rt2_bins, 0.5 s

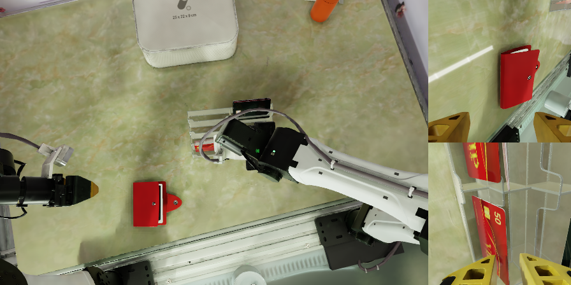R 251 -106 70, 34 -5 -94, 93 -15 35, 17. L 222 293 86, -15 -70 -70, -13 -68 72, 50. Camera 144 17 808, 16 -4 -99, -23 -97 0

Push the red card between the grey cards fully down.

0 128 128 128 127 128 128 207 128 128 128 128 128 128 118
